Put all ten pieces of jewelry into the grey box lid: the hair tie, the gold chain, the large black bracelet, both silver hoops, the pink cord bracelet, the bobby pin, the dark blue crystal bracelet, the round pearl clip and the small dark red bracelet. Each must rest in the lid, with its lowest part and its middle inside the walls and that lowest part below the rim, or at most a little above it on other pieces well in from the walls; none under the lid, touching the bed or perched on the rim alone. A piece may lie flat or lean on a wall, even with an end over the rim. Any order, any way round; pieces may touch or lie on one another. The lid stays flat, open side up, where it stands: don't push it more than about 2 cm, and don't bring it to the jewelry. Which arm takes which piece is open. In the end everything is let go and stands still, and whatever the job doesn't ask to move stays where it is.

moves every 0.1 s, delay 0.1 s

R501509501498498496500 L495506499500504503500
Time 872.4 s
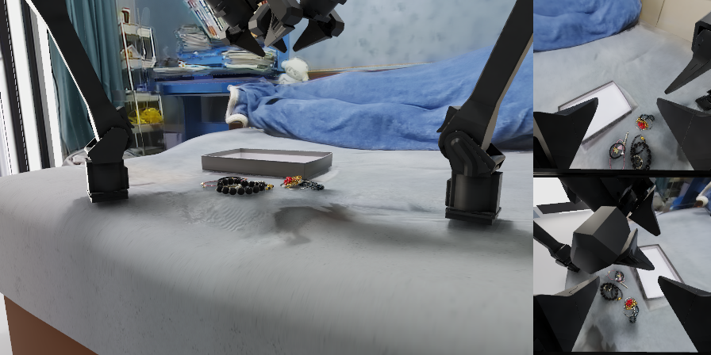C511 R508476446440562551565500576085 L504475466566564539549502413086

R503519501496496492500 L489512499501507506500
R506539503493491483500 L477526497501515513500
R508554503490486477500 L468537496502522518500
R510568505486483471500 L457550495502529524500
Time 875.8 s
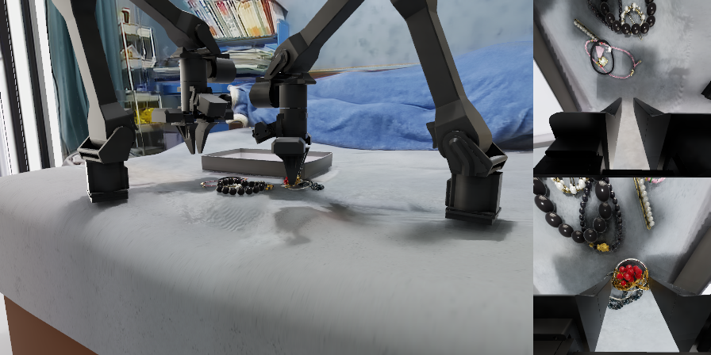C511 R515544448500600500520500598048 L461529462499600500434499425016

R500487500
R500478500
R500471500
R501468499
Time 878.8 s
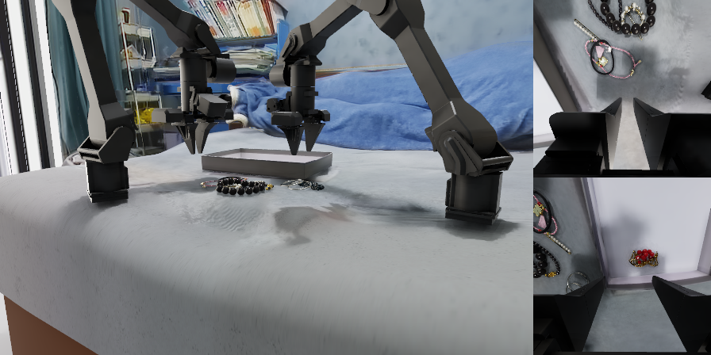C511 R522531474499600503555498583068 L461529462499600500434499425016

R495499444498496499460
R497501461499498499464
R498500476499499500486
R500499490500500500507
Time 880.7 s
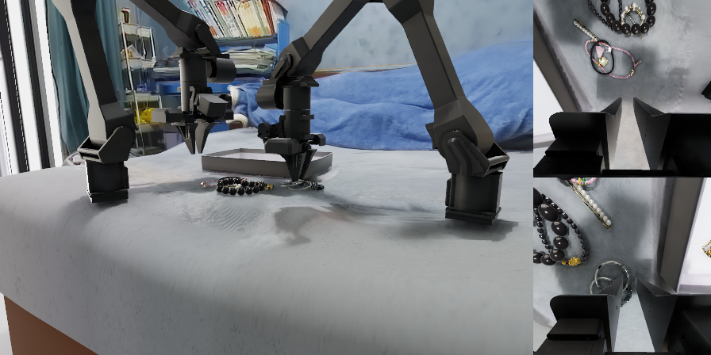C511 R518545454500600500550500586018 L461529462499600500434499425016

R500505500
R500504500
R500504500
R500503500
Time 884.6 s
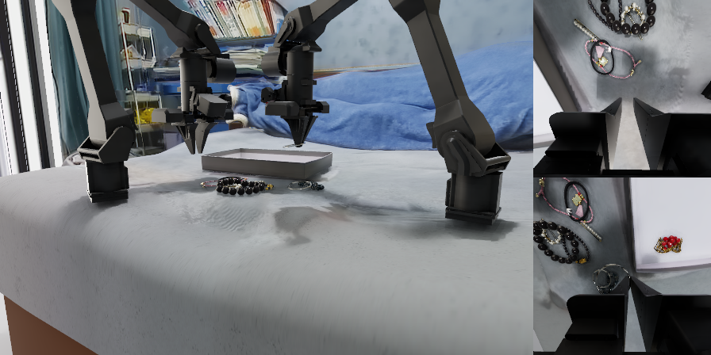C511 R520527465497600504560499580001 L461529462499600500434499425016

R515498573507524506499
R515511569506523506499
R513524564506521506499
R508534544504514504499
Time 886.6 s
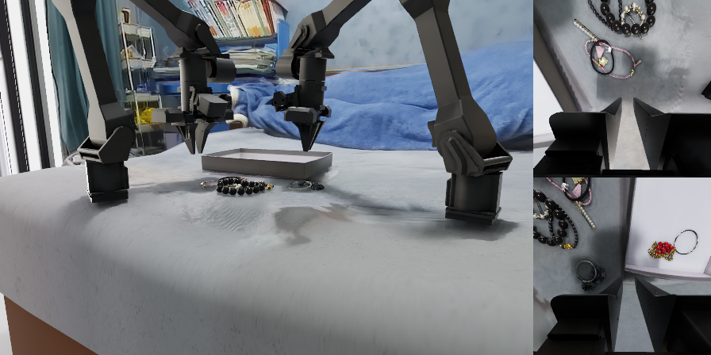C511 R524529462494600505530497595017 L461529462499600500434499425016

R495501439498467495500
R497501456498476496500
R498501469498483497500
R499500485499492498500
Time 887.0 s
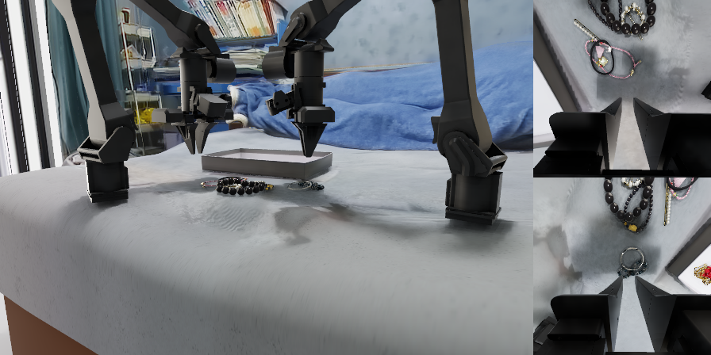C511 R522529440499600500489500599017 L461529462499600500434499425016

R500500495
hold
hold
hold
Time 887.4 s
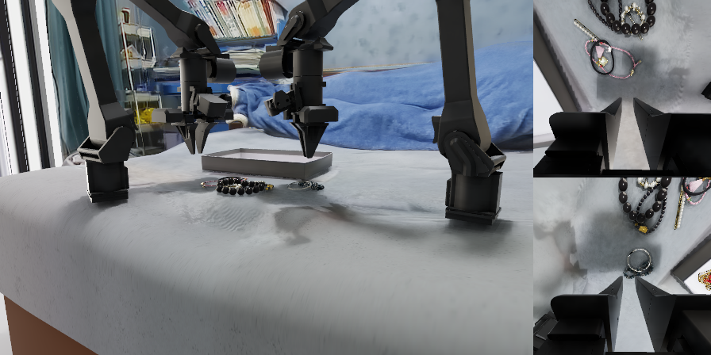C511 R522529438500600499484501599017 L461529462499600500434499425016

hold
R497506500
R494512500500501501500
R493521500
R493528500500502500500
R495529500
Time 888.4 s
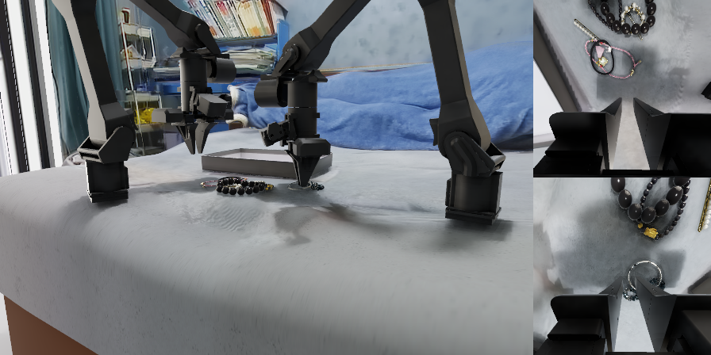C511 R519544438500600500486500599017 L461529462499600500434499425016

R501505500
R501504500
R501503500
R500502500500500500483
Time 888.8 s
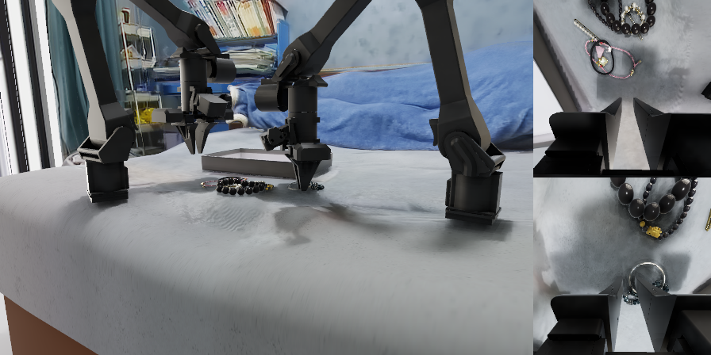C511 R519546438500600500486500599017 L461529462499600500434499425016

R500501500500500500483
hold
hold
R500498500
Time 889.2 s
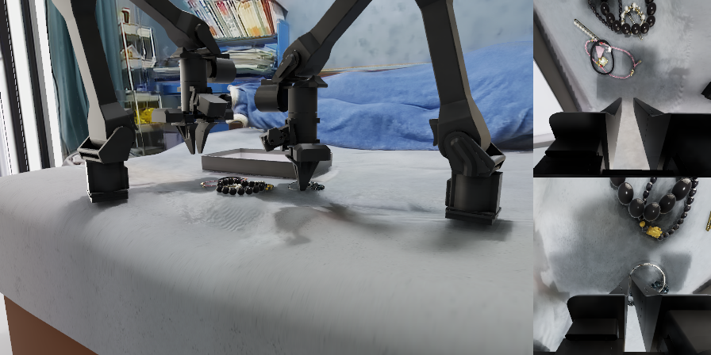C511 R519546438500600500486500599001 L461529462499600500434499425016

R500495500
R500484500
R500474500
R500466500
R500462500
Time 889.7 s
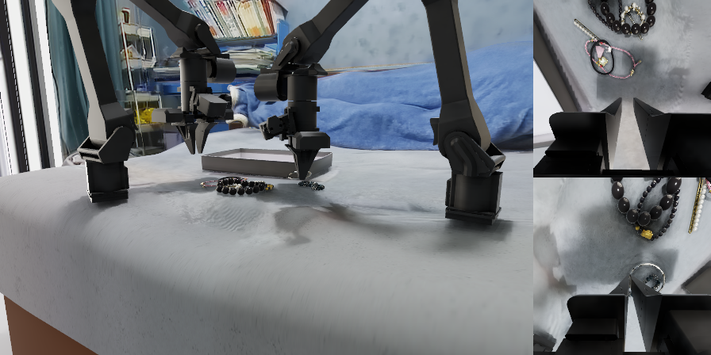C511 R519539438500600500486500599001 L461529462499600500434499425016

R500468500
R501476500
R500488500
R500496500
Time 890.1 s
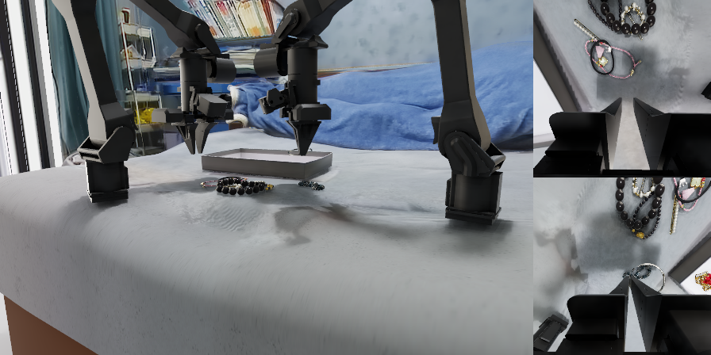C511 R519528438500600500486500599001 L461529462499600500434499425016

hold
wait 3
R499499508501501501500
R497500516502502501500
R494499534504505503500
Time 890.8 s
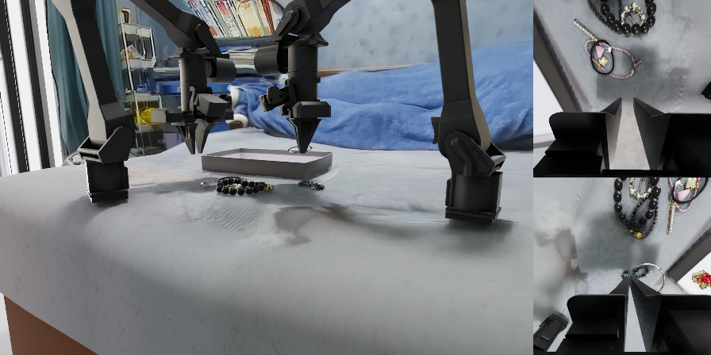C511 R519527440499600500487499599001 L461529462499600500434499425016

R492499548505507505500
R490498564507509506500
R488497572508510507500
R488498576509511507500
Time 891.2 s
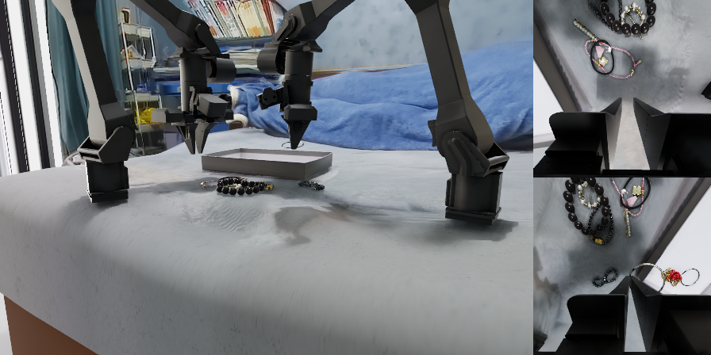C511 R515527460493599508498492600001 L461529462499600500434499425016

R488500576509511507500
R489516570508510507500
R490531563507509506500
R492534547505507504500
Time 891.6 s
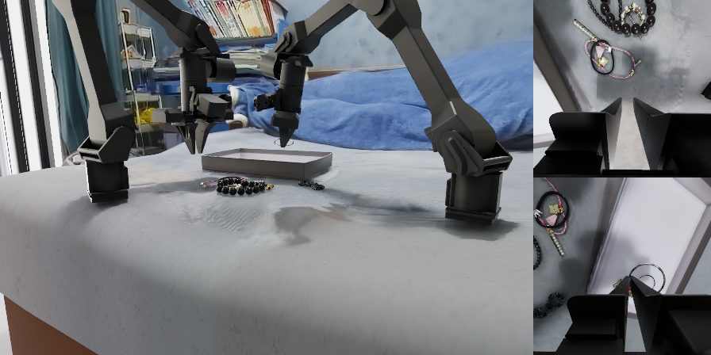C511 R511531489486597521513480597001 L461529462499600500434499425016

R494530533504505503500
R496517517502502502500
R498508506
R499501501500500501522
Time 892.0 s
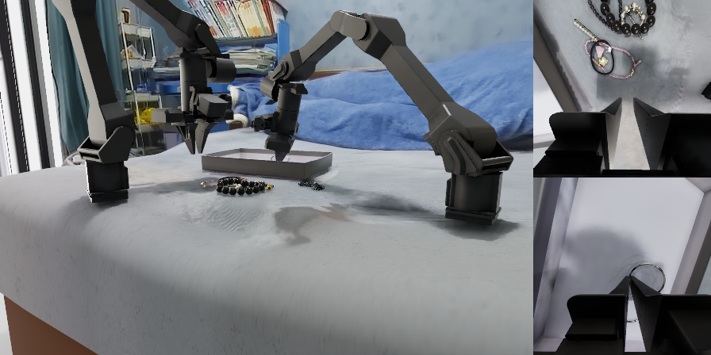C511 R509542501484595526520477595001 L461529462499600500434499425016

R500500500500500500522
R500494499500500500517
R500486499
R504477487498505500500
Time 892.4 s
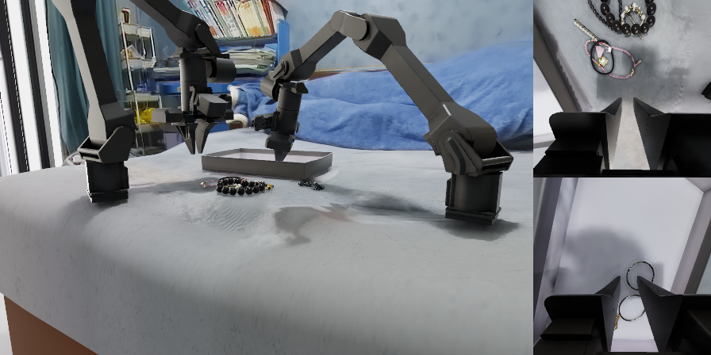C511 R509541501484595526520477595022 L461529462499600500434499425016

R508470476496510500500
R514474458493518500500
R518483445491523499500
R521494433489528499518 L509499510500499499500
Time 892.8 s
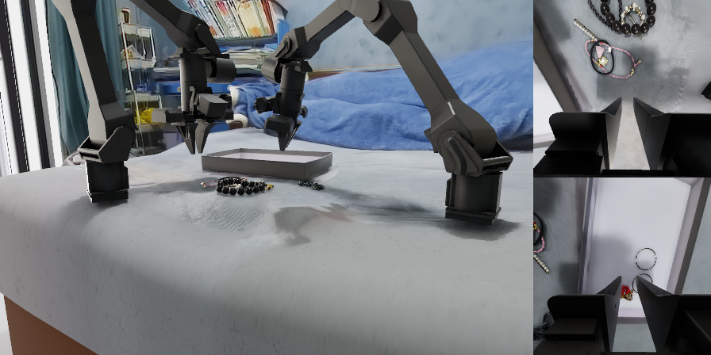C511 R513531488488597522536483592021 L461529462499600500434499425016

R523500427488530499518 L518499521500498499500
R523503428487530499507 L526497516501497499500
R523502430488530499500 L530497504501496500500
R519501441490525499500 L524498482500496500500
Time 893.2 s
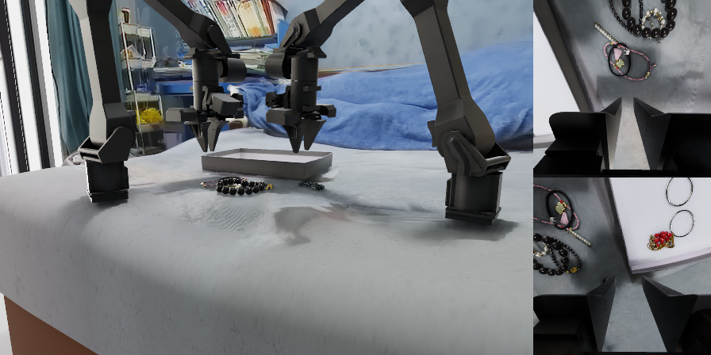C511 R522529460498600510570495571037 L469528467500600500436500423016

R515501451492520499500 L514499468499497500500
R509501471495512500500 L505500476
R505501485497507500500 L502500492
R502500495
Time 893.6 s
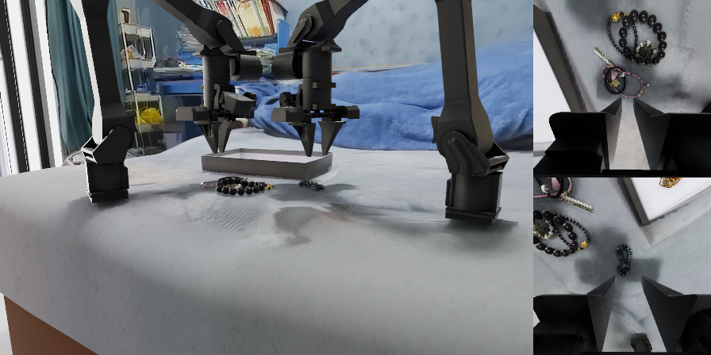C511 R527529443500600501585499552037 L474528459499600500439499421016

R500500498
hold
hold
hold
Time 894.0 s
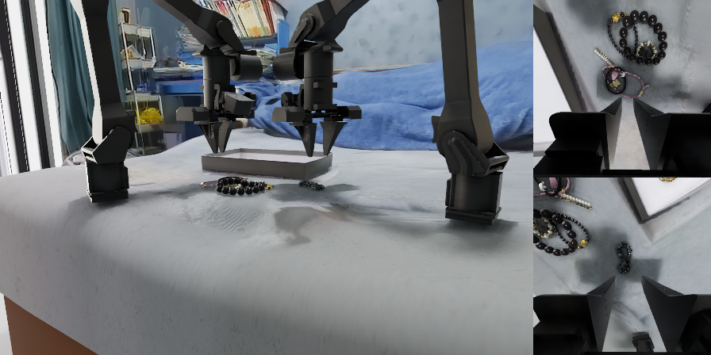C511 R527529442500600500586500551037 L474528459499600500439500421016

hold
R498506502 L500506498
R496511504500501500500 L502512497501502500500
R495520505500502500500 L503522497500503500500
R495527505500503500500 L503528497500503500500
R496528503 L501529498
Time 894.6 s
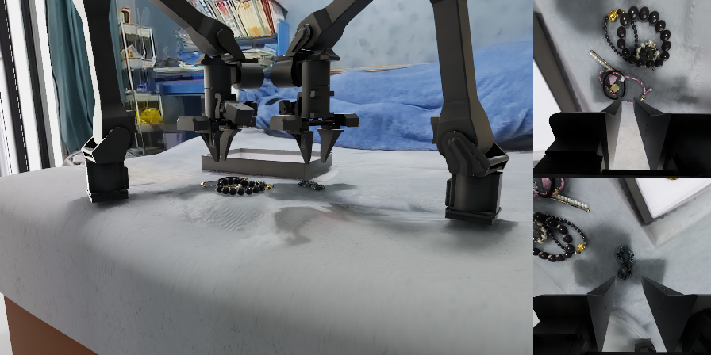C511 R526535444500600500587500549037 L475534458500600500437500422016

R499526502 L500526500
R500518500 L500519500
R500512500 L500513500
R499507501 L501508500
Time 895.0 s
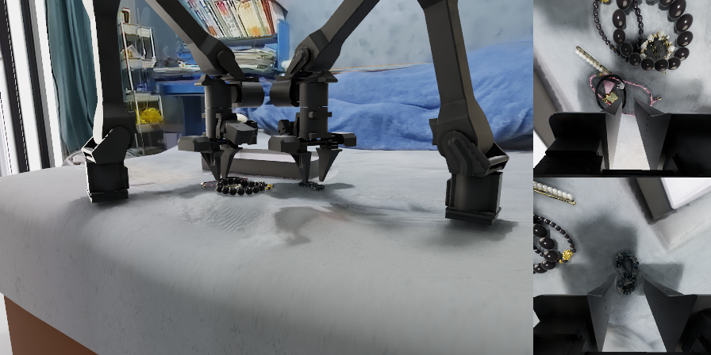C511 R525544444500600500588500548037 L475543457500600500436500423016

R500505500 L500505500
R500503500 L500503500
R500503500 L500502500
R500502500500500500484
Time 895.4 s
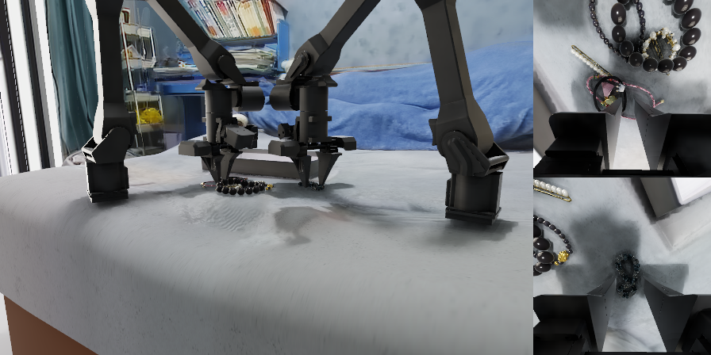C511 R525545444500600500588500548037 L475545457500600500436500423016

R500500500500500500484
R500500500500500500473
R500500500500500500485
R500500500500500500489
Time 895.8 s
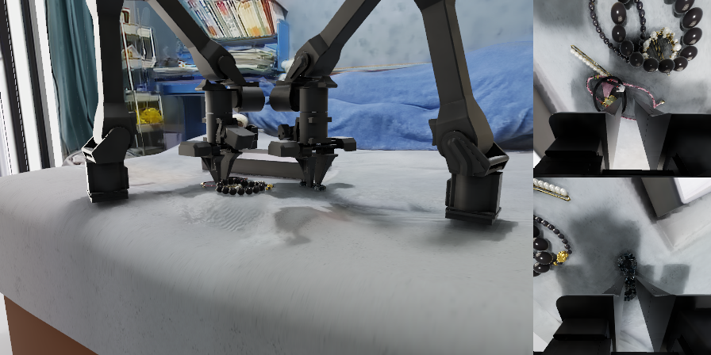C511 R525546444500600500588500548012 L475545457500600500436500423016

R500500500500500500490
R500497500500500500490
R500494500
R500484500
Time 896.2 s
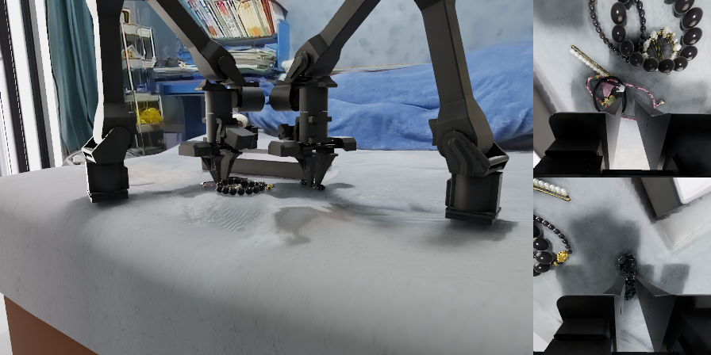C511 R525545444500600500588500548011 L475545457500600500436500423016

R500476500
R500467500
R500463500
R500468500
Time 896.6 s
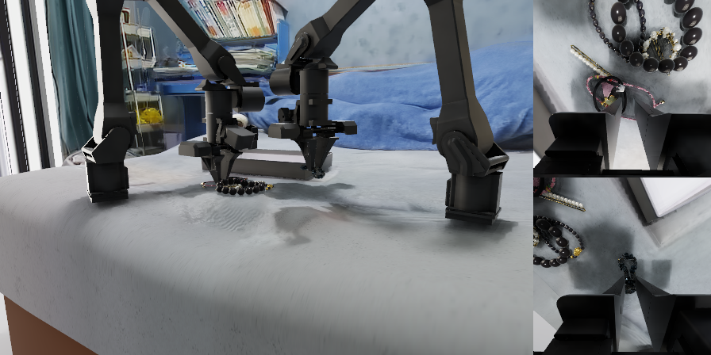C511 R525535444500600500588500548011 L475545457500600500436500423016

R500476500
R500489500
R500496500
hold
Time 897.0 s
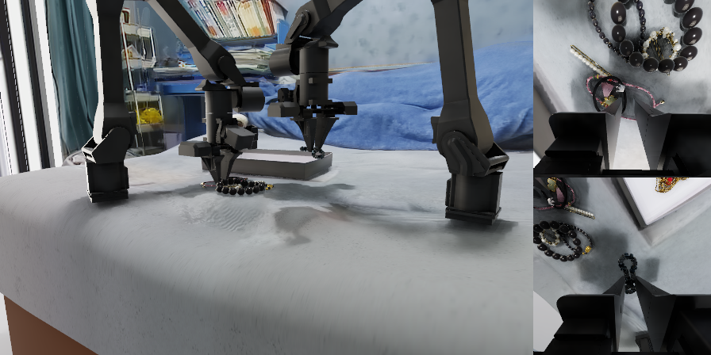C511 R525527444500600500588500548011 L475545457500600500436500423016

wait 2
R504500507501501500490 L500501500
R507500514502502501490
R514499530504504502490 L500501500500500500484
R518499542504506503490 L500501500500500500484
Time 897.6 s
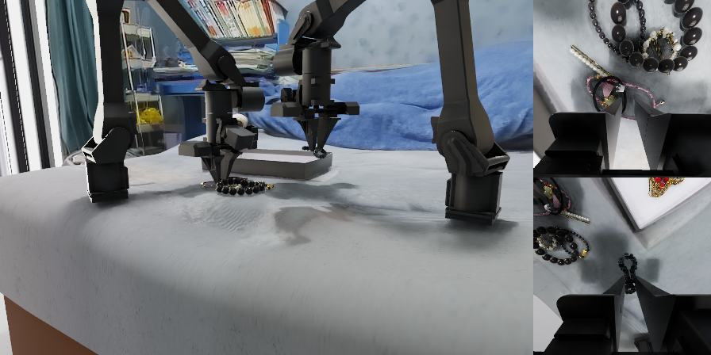C511 R527527448499600502589500546011 L475545458500600501436500423011

R518499556506508504490 L499500500500500500495
R517498563507509504490
R507498568508510505490 L499498499
R496498570508510505490 L500495500
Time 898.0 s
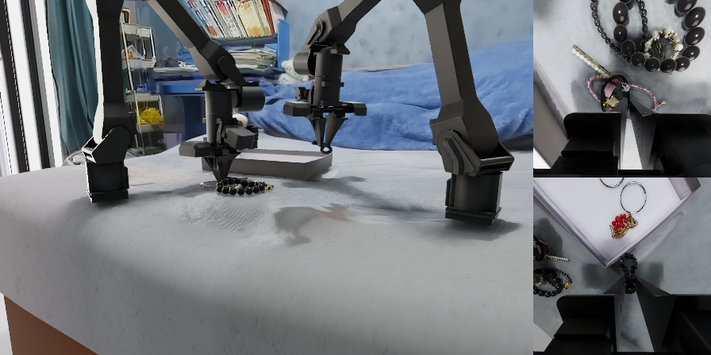C511 R534527471495599511593501536011 L475545458500600501436501423001

R486507566507510505490 L500484500
R481516561506509505490 L501474501
R480525548505507504490 L501466501
R482527538504506503490 L501461501
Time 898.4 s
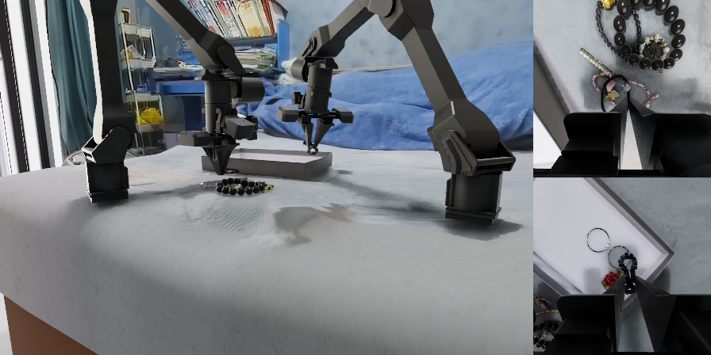C511 R528532496491597521597505523011 L475538457499600500436500423001

R489520522502503501490 L501467501
R494511510 L500475500
R498503504501500500526 L501487501
R499501502501500500526 L502494501
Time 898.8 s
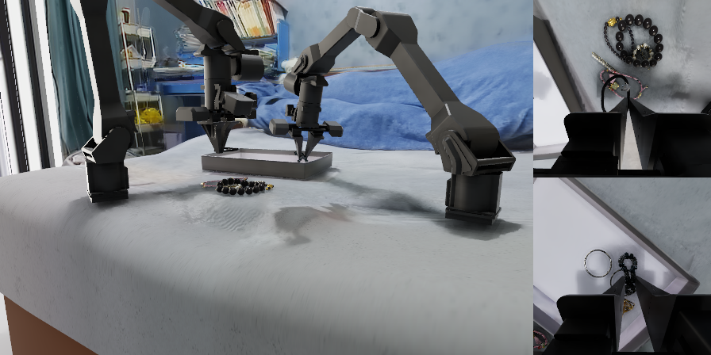C511 R524539504490597523598506519012 L475527457499600500436499423001

R501492500500500500523
R502483499
R514468493501498500500
R526458487502495500500
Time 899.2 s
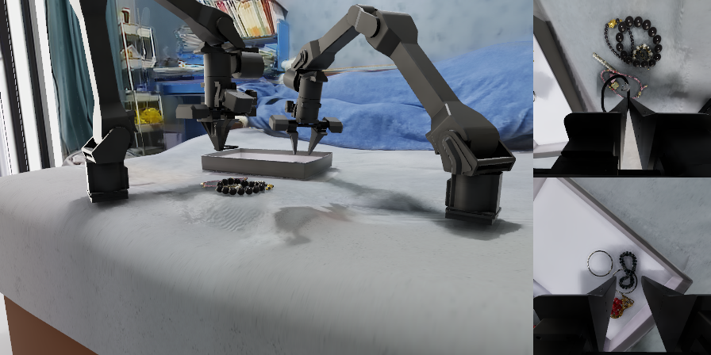C511 R526533503490597524598505520036 L475527457499600500436499423001

R545459478503491499500
R557463472504488498500
R566480469505487498524
R568492469505487498524
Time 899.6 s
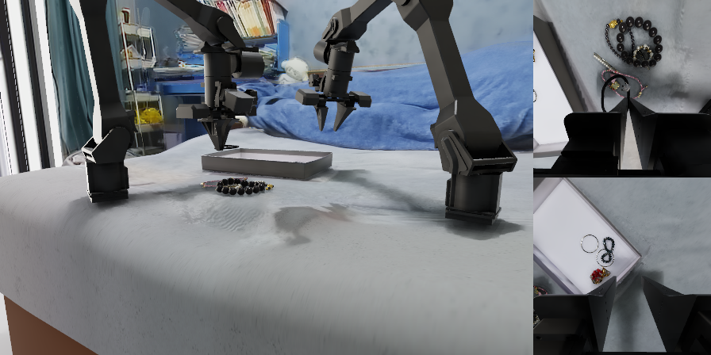C511 R547518493487595527594503535048 L475526457499600500436500423001

R561500471504487498512
R554500475504489498500
R534500484503493499500
R519501491501496500500
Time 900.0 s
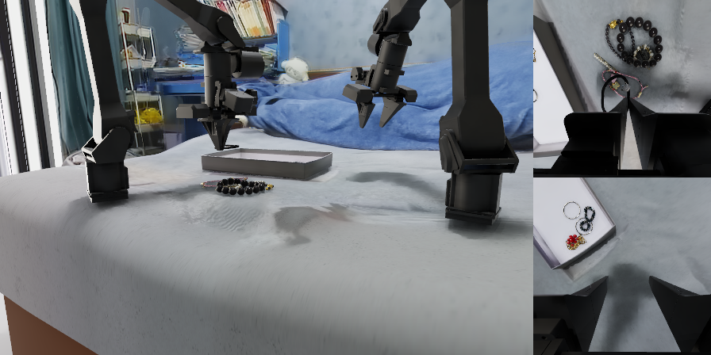C511 R567517484484594529588500547059 L475526457499600500436500423001

R506500496
R502499499
hold
hold
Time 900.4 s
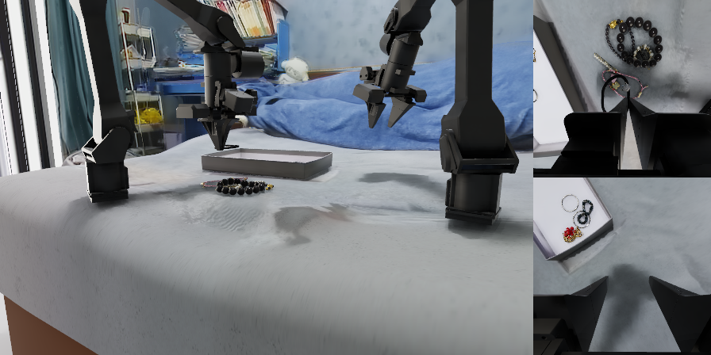C511 R570517482483594530587500550059 L475526457499600500436500423001

hold
hold
L502500509500494500499
L505500519500488500499
L511499539500474500499
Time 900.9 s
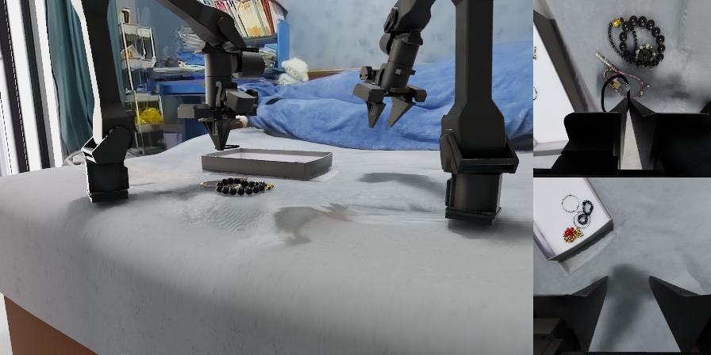C511 R570517482483594530587500550059 L476526460499600500440500420001

L516499553500465499499
L519507564500457499499
L520514568500454499499
L518527562500458499499
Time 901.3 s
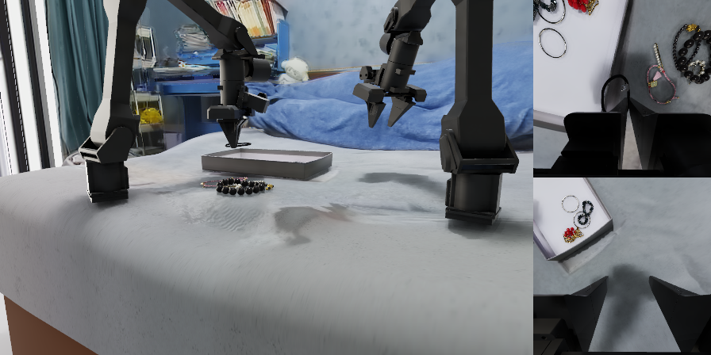C511 R570517482483594530587500550059 L482529481499600500486500401001

L516536554500464499499
L511530534500477500499
L506518519500487500499
L502507507500496500521
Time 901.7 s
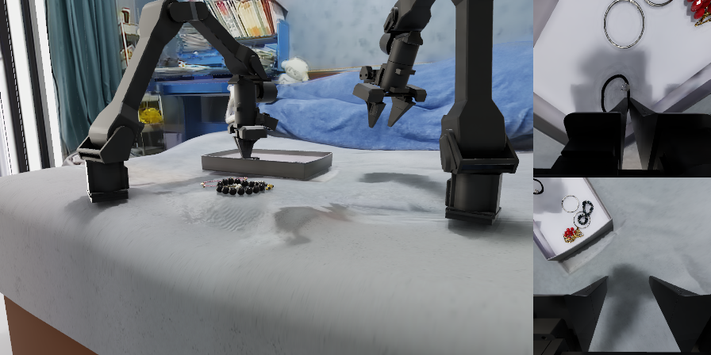C511 R570517482483594530587500550059 L487540499500600500530500404001

L502503503500499500521
L500494501500500500517
L500486499
L497476485501497499500
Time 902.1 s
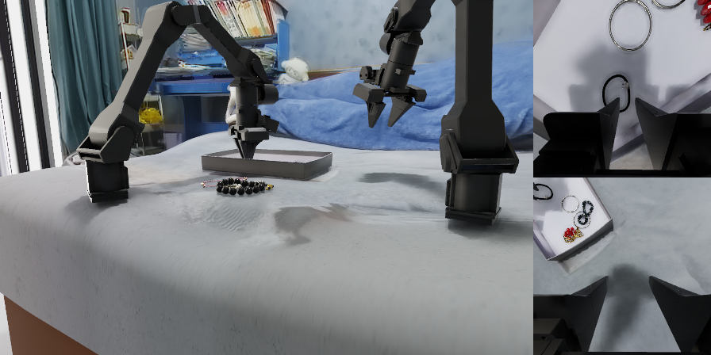C511 R570517482483594530587500550059 L487540500499600500531500405021

L494470472500493499500
L491475452499489500500
L488482438499486500500
L486493429499485500500
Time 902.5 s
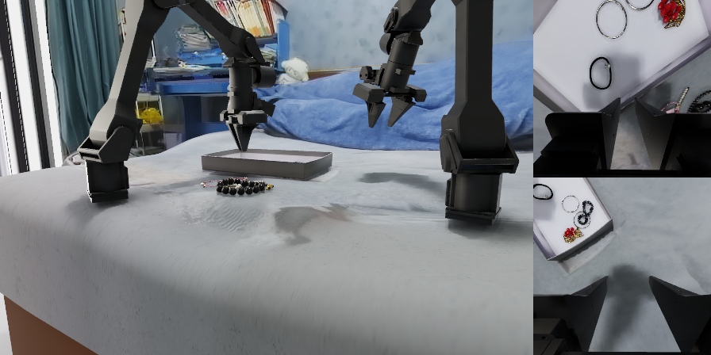C511 R570517482483594530587500550059 L484530486500600500542500409020

L486499429500484500500
L488501437500486500500
L490500446500488500500
L494500468500493500500
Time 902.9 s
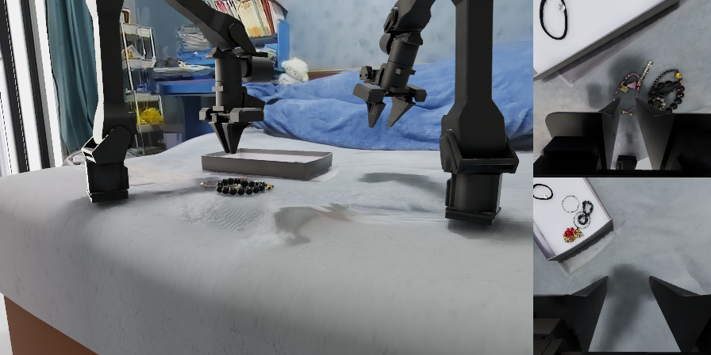C511 R570517482483594530587500550059 L479529459499600500559500419020

L497500484500496500500
L499499496
hold
hold
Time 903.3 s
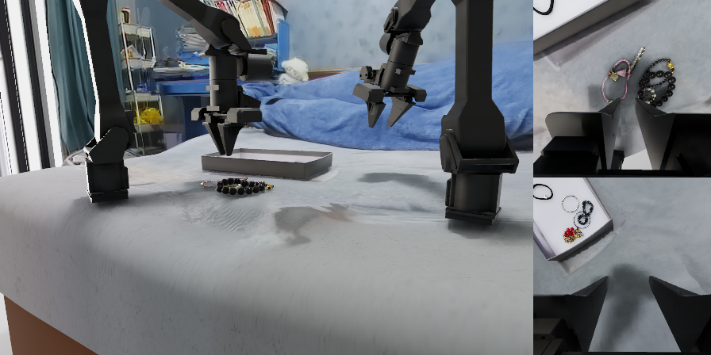C511 R570517482483594530587500550059 L477529452499600500564500423020

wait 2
L502506500
L503512500
L503521501
L503528501500501500500
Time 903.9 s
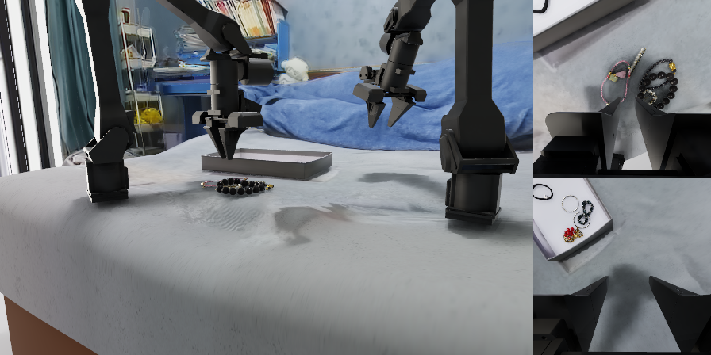C511 R570517482483594530587500550059 L478532452499600500563500423020

L502528500
L501526500
L500518500
L500512501
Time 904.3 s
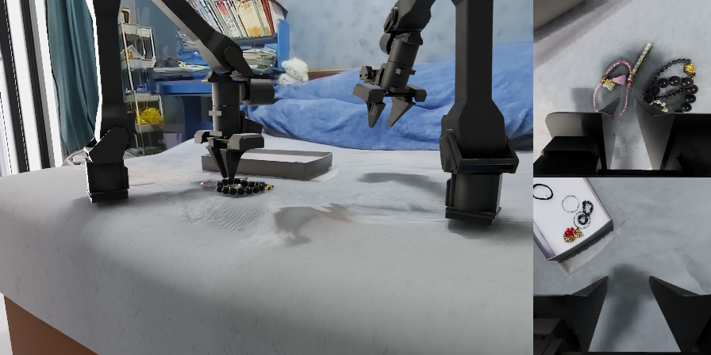C511 R570517482483594530587500550059 L479542452499600500563500422020

L501507501
L500505500
L500503500
L500503500
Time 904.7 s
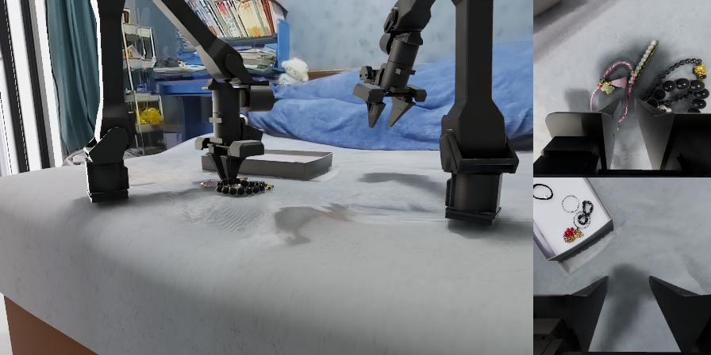C511 R570517482483594530587500550059 L478545452499600500563500422020

L501502500500500500480
L501501500500500500480
L500501500500500500491
L501498500
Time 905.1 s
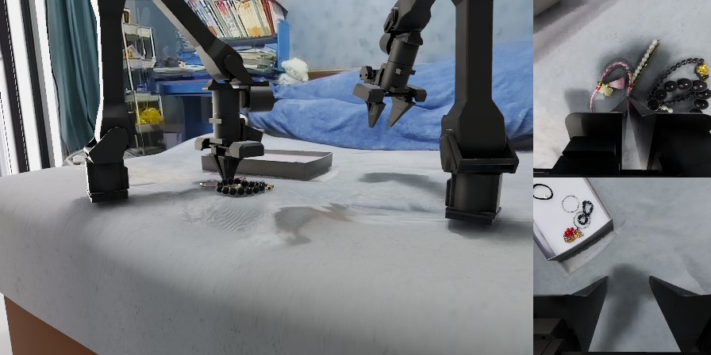C511 R570517482483594530587500550059 L478545452499600500563501422000

L499495499
L500493500
L500484500
L500475500
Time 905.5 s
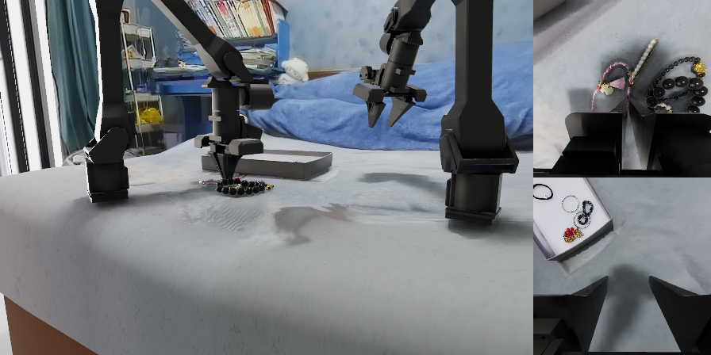C511 R570517482483594530587500550059 L479542452500600501563501422000

L501466501
L501462500
L501468500
L500476500
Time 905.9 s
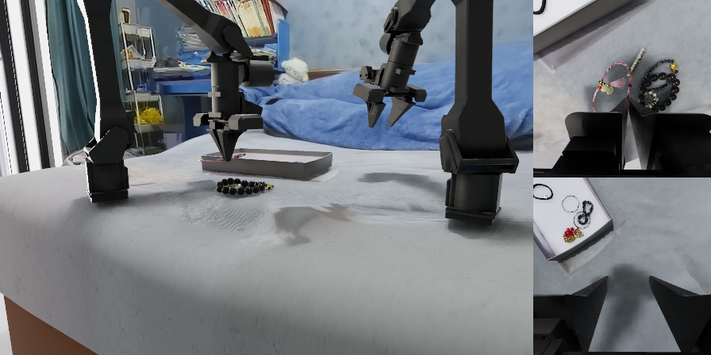C511 R570517482483594530587500550059 L478530452499600500563501422000

L500488500
L501495500
hold
hold
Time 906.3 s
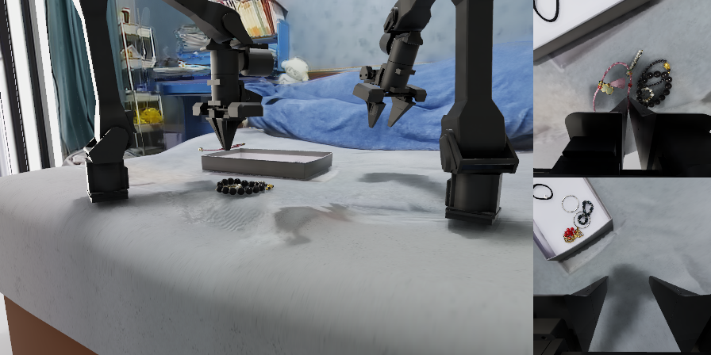C511 R570517482483594530587500550059 L478526452499600500563501422000

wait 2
L501500508500501500500
L502500516500502500500
L505499535500505500500
L508499548500507500500
L510498563501509500500
